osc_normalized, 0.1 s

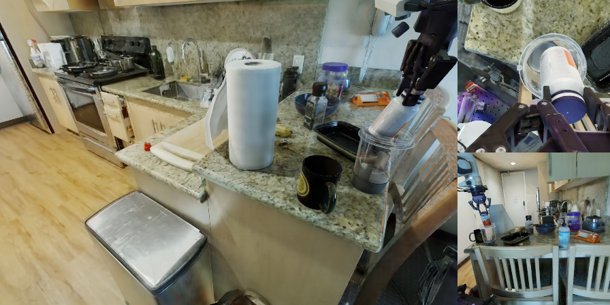R 399 37 238, 9 -8 -99, 59 -80 11, 39. Camera 263 586 383, 69 -50 -53, -60 -80 -2

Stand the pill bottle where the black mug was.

[0.001, 0.002, 0.033, 0.000, 0.000, 0.000, 1.00]
